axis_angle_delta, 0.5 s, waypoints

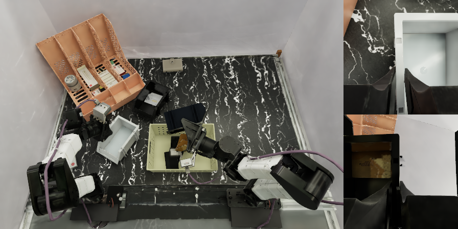R 221 -35 213, 45 89 6, -27 7 96, 8. L 263 289 62, 62 -43 -66, -50 -86 9, 12. Camera -196 -34 984, 51 5 -86, 3 -100 -4

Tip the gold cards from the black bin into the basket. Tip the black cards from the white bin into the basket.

right position: -3.0 -0.3 6.5; rotation: 0.29 -0.89 0.34 22.7; gripper: 0.0
left position: -0.8 -0.9 0.7; rotation: -0.93 0.29 -0.24 3.1; gripper: 4.1
